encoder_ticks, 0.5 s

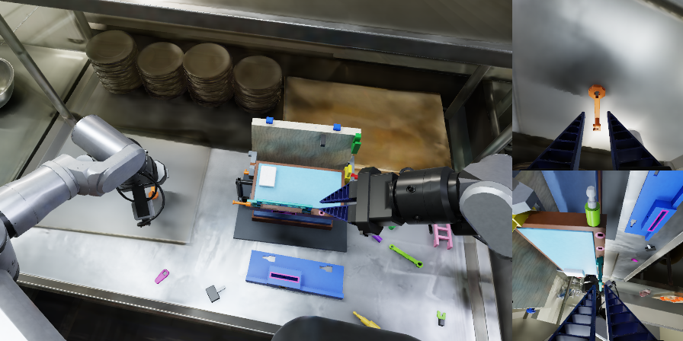R joints -68 -61 35 -101 73 -68 -138, 411 -24 216, 13 69 -72, -97 -6 -22, 13. L joints -82 82 -84 -84 -88 -61 42, 469 404 46, 19 7 -98, -40 92 -2, 31. Camera 95 54 851, 50 10 -86, 19 -98 0
1276,1355,2442,898,2880,1274,478,13,1120,2983,1095,1094,1046,1350,2522,31

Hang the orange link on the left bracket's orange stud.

1276,1355,2442,898,2880,1274,478,12,1119,2973,1093,1106,1038,1348,2534,32
